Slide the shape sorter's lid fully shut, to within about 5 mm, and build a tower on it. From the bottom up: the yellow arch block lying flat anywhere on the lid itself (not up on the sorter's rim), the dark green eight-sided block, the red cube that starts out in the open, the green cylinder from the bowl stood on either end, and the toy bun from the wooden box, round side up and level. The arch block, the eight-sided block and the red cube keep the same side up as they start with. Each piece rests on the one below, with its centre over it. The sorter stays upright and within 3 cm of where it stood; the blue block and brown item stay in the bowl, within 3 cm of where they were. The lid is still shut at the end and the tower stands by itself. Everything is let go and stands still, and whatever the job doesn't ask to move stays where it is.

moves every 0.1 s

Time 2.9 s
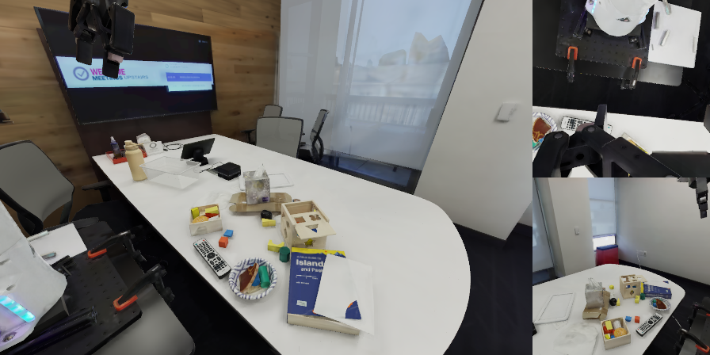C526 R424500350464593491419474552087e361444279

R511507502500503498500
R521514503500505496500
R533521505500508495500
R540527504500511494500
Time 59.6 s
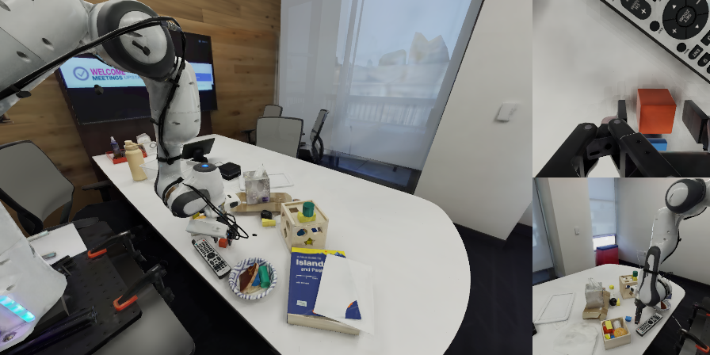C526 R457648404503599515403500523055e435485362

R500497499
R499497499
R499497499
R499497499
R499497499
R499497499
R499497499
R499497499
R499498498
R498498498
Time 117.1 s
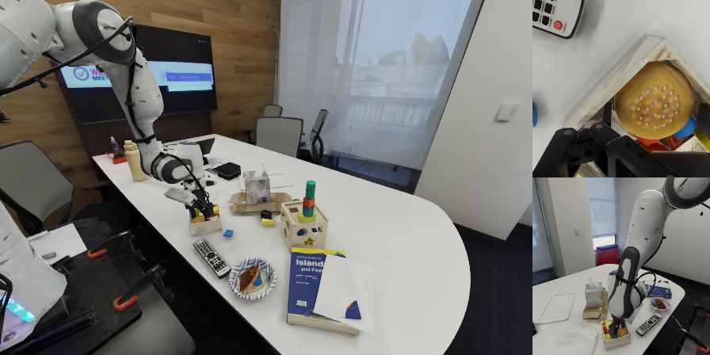C526 R428642430499600498412500548078e401480381

R502508502
R502508502
R502508502
R502507501
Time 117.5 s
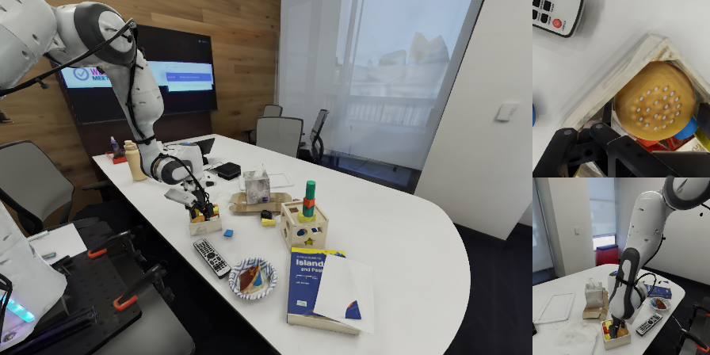C526 R428643430500600499412500547078e401481381

R502505501
R502503501
R502500501
R501499501
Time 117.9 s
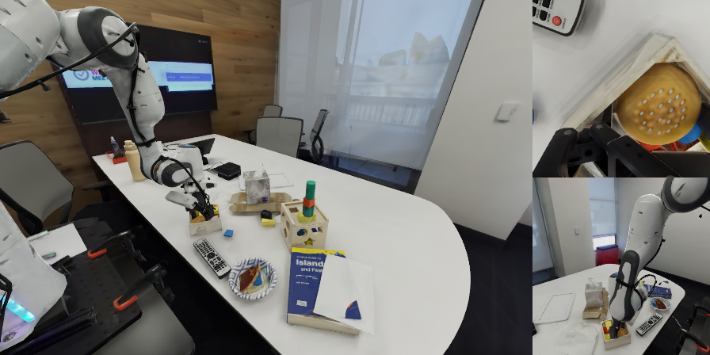C526 R428644430500600500411501546078e402482382

R501498501
hold
hold
hold
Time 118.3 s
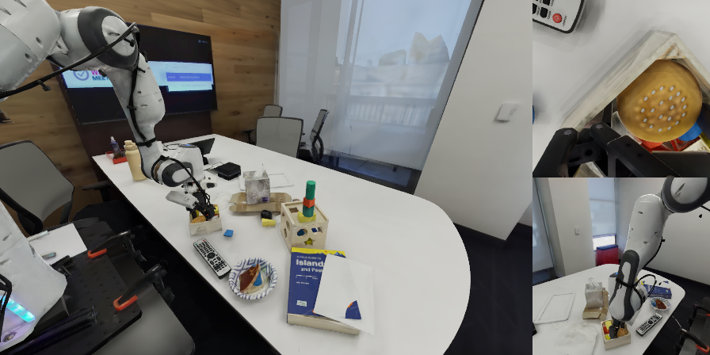C526 R428644431500600500411500546078e402482382

hold
hold
hold
hold
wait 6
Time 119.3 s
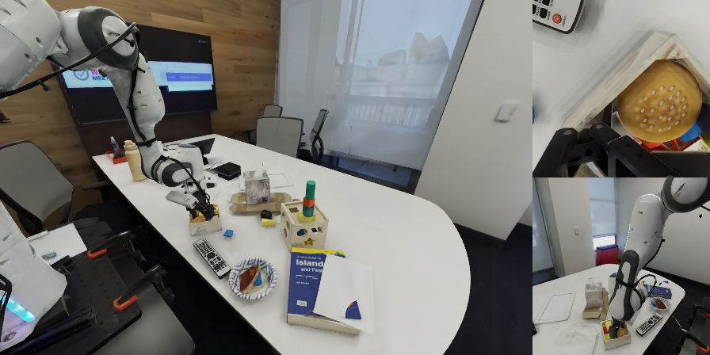C526 R428644431500600500412500547078e402482382

R499499499500500501460
R499499499500500501460
R499499499499500500460
R500500497499500500460
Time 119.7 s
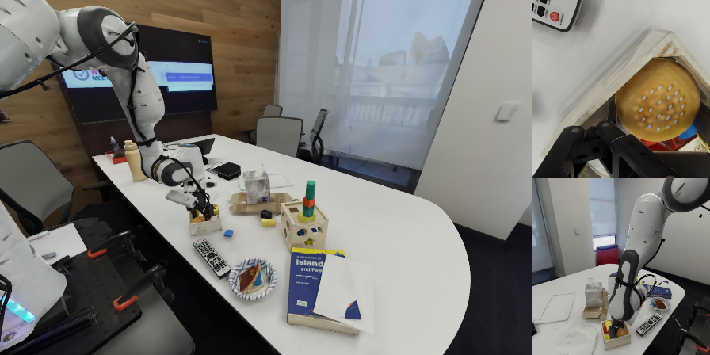C526 R428644431500600500411500546070e402482382

R500500497499500500460
R500500497499500500460
R500500497
R500500497
R500500498
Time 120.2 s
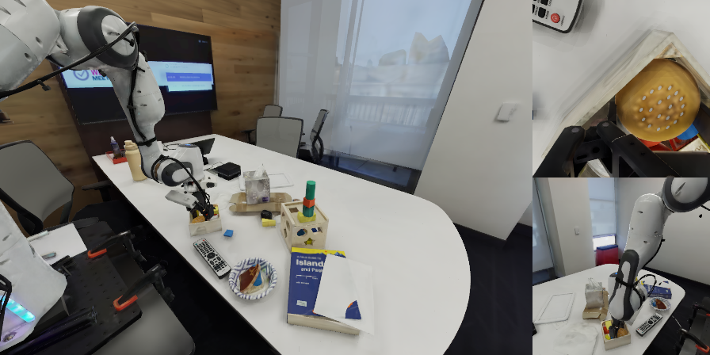C526 R428644431500600500411500546070e402482382

hold
R499489495
R498479492
R499468493
